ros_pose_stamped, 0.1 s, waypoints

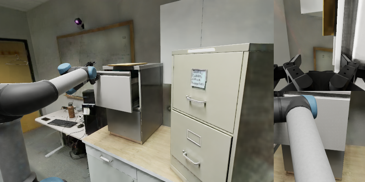R 583 303 675, 91 1 41, 41 0 -91, 85. Camera -183 -561 739, 81 54 -23, 54 -84 -4
pose: {position: {x: 0.5828, y: 0.3026, z: 0.6748}, orientation: {x: -0.387, y: 0.381, z: -0.592, w: 0.596}}
gripper: {position: 0.0850}

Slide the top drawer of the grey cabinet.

pose: {position: {x: 0.5348, y: 0.3021, z: 0.6777}, orientation: {x: -0.384, y: 0.376, z: -0.591, w: 0.601}}
